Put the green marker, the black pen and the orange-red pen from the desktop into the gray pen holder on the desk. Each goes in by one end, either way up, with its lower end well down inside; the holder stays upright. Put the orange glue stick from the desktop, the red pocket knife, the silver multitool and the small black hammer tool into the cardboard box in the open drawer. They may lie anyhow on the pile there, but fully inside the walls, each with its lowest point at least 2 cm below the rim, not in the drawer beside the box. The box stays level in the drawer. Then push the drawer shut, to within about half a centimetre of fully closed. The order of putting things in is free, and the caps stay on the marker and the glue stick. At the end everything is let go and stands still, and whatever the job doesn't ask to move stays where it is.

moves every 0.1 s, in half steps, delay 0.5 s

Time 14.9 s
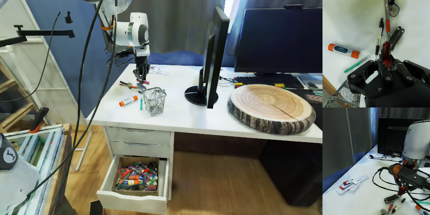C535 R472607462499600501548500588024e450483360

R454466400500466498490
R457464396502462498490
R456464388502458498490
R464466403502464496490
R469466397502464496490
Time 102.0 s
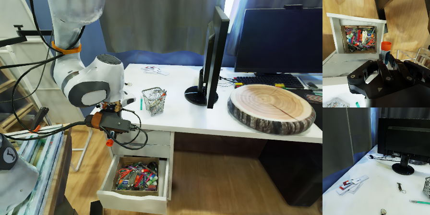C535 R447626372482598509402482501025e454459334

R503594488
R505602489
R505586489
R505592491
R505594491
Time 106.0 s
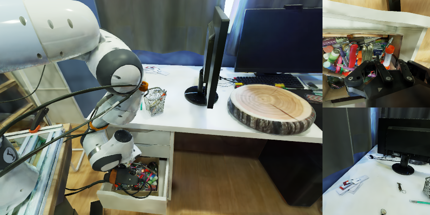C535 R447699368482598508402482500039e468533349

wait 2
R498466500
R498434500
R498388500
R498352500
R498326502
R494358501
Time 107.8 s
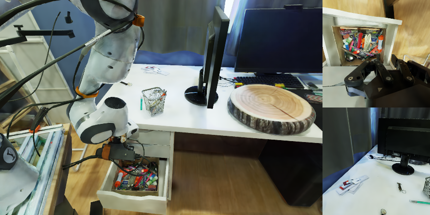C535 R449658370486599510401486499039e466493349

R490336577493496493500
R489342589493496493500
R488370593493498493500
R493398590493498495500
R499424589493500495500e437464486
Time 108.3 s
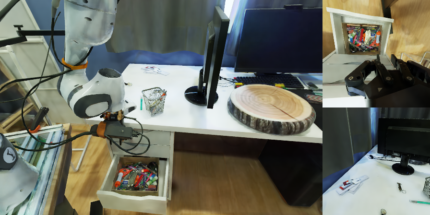C535 R449635375488599508401488498036e453468345

R504452565494500497500
R510472568494500497500
R513482574492498497500
R511486588493498495500
R508490580492498497500
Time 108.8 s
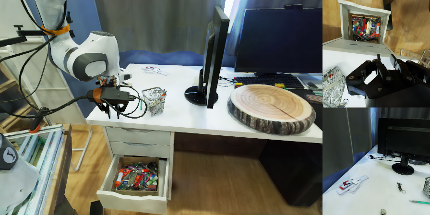C535 R447612392492600505400492495034e432449341

R514498584493498495500
R522506585493498495500
R532508595493498495500
R528510578493498495500
R541512578493498495495
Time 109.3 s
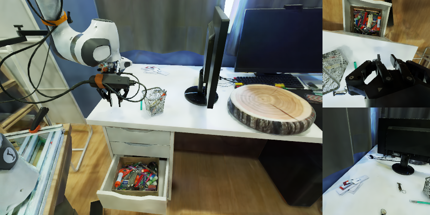C535 R447606405494600505400495495034e427448342

R551512577491498495495
R562510582491498495500
R556510569493498495500
R562510566493498495500
R563512558493498495500
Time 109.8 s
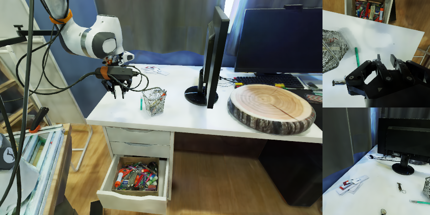C535 R449605419496600504400497494033e427451347

R566510555493496495500
R562510548492496497500
R552510539492496497500
R547508530492496497500
R541508523494494497500
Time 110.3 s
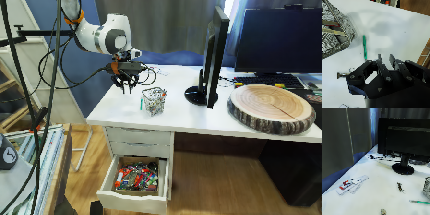C535 R457605431498600503400498494029e429457353

R540506519494494497500
R538506517494494499500
R536504515494494499500
R535504512494494499500
R535504512494496499500
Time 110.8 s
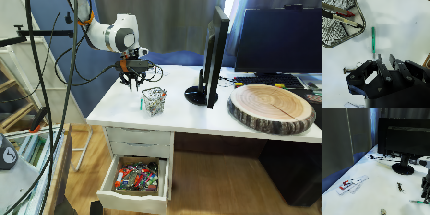C535 R464606438499600502400499495029e432462357

R529506510494496499500
R525506507494494499500
R520506504494494499500
R518504502494494499500
R516502500494496499500
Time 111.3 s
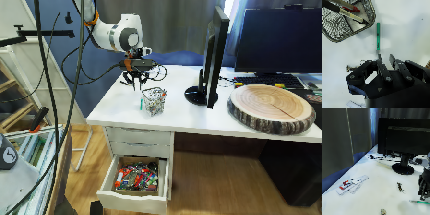C535 R468606441499600503400499494029e433464358

R516502500494496499500
R514502500494496499500
R510502501
R504502502
hold
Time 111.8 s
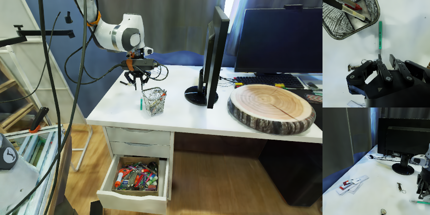C535 R470606442499600502400499494029e434465359

hold
R496500500
R494498499
R496498500
R496498500
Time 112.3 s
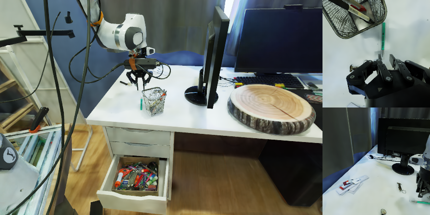C535 R472606442500600499400500492029e435466359

hold
hold
hold
hold
hold
hold
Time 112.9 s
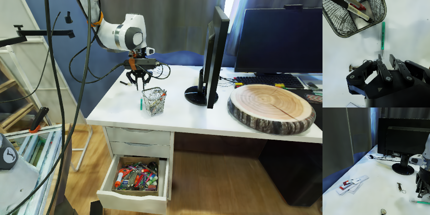C535 R472607442500600499400500492029e435467360

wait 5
R499512492
R500524486
R502540482
R504554482
R505560493
R506562499504498497500
R507558505504498497500
R509552509504498497500
R511542511504498497500
R514536514507498495500
R516530516507500495500
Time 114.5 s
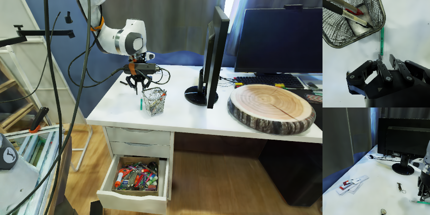C535 R471612438498600497400498493029e436468360

R516526516505500495500
R516524514
R516522516
R516520516505500495500
R516518516505500495500
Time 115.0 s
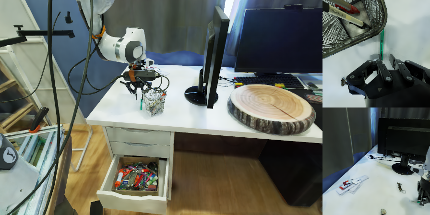C535 R470619437498600498400498492029e438472362

R516516514505500495500
R516516514505500495500
R516514514505500495472
R516514514502500496472
R515514512502500496476
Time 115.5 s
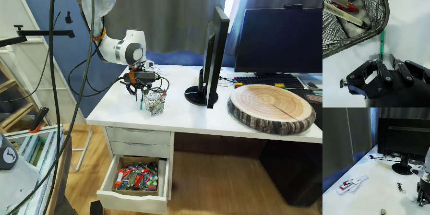C535 R470621437498600498400498492029e438473363

R511510509500500496485
R505508505500498498491
R502508502500500498491
R498508500500500500491
R498508498
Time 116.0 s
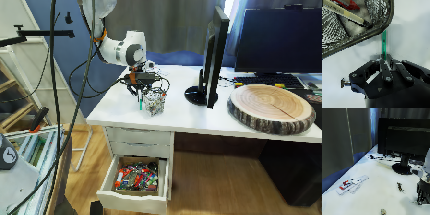C535 R471622438499600499400499492013e438474363

R498508498
R498508498
R498508498
R498508498
R498508498
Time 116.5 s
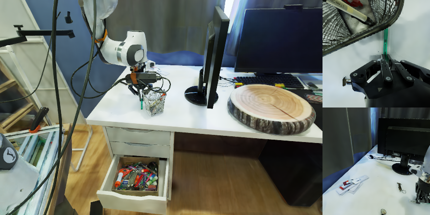C535 R472622440500600500400500492010e438474364

R498502498
R498494498
R498466498
R499440496
R499418494504516500491
R495400489508532501491
R492402481512544501491
R485410474514552504491
R482424469516554502491
R480434469516556500491
R478438469516558500491
R477440471516558498491
R479438471516558498491
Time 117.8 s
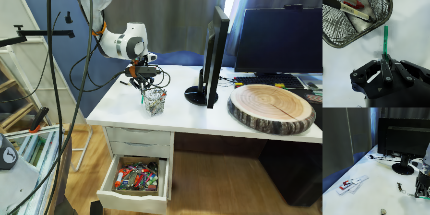C535 R475612443502600505400502505010e437470361

R482438469517558496491
R482438467517558496491
R482440467515558496491
R482440466515558496491
R484442466515558494491
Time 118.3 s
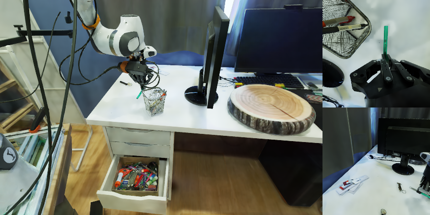C535 R476604442508599515407502538010e431462358

R484444466515558494491
R484446464513558492491
R487450462511558491491
R489452462511558491491e418476482
R491458461509556491491e421482484
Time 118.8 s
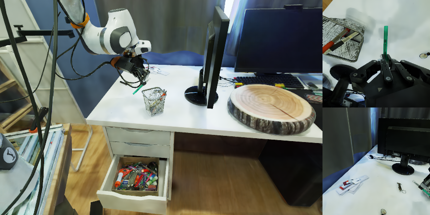C535 R477597441521596520425503567010e421457357

R495464457507558491491
R500472452503558490491
R502476452501558488491
R504480452500558488491
R506482450498560488491
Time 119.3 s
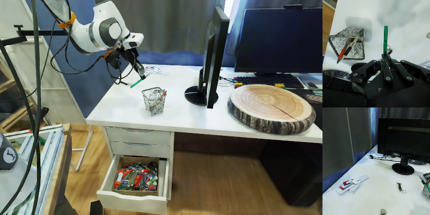C535 R477587439536591519452501588010e405455357

R510484451498560488491
R514484453498560486491
R514486453496562485491
R514488451496562487491
R517490446494562487491
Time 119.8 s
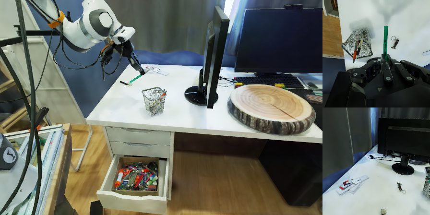C535 R478580435549586509484499599010e390456357

R519492442493558489491
R515496447495546493491
R510502451496534500491
R506506452496524503491
R502508452497518506491
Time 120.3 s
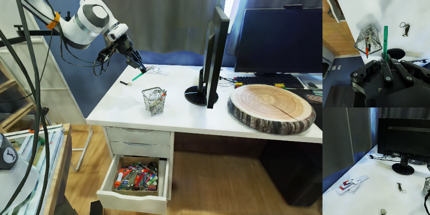C535 R481575430559580491517499599010e378462359

R498510453497516508491
R494512453497516510491
R492514451497516510491
R492516449499514510491
R490516450499514512491e513480490
